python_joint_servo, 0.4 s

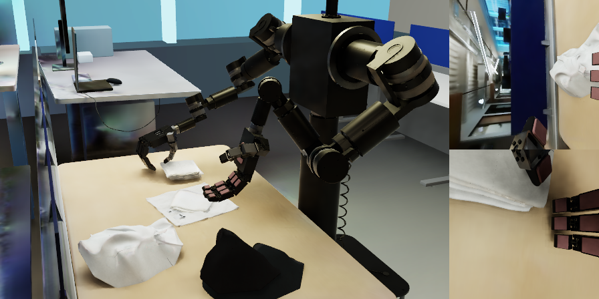R joints 125 -42 -136 -62 -9 -3 68, 543 -572 44, 34 80 -50, 64 -59 -50, 57, tips -25 92 161, -26 149 176, -30 171 151, -26 192 125. L joints 38 97 110 92 -7 -126 -20, 533 237 341, 56 74 -36, -47 65 60, 113, tips -31 -93 164, 44 -213 209, 40 -239 184, 37 -257 151. Camera 1034 1673 948, -32 -88 -34, -94 34 0
right.servo_j([2.181, -0.730, -2.369, -1.085, -0.149, -0.044, 1.193])
right.gripper.move(0.057)
right.move_thumb(-0.025, 0.092, 0.161)
right.move_index(-0.026, 0.149, 0.176)
right.move_middle(-0.030, 0.171, 0.151)
right.move_ring(-0.026, 0.192, 0.125)
left.servo_j([0.666, 1.697, 1.912, 1.601, -0.126, -2.193, -0.355])
left.gripper.move(0.113)
left.move_thumb(-0.031, -0.093, 0.164)
left.move_index(0.044, -0.213, 0.209)
left.move_middle(0.040, -0.239, 0.184)
left.move_ring(0.037, -0.257, 0.151)

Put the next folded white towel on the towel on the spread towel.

right.servo_j([2.172, -0.744, -2.353, -1.064, -0.159, -0.058, 1.184])
right.gripper.move(0.056)
right.move_index(-0.025, 0.150, 0.176)
right.move_middle(-0.030, 0.170, 0.150)
left.move_index(0.045, -0.214, 0.209)
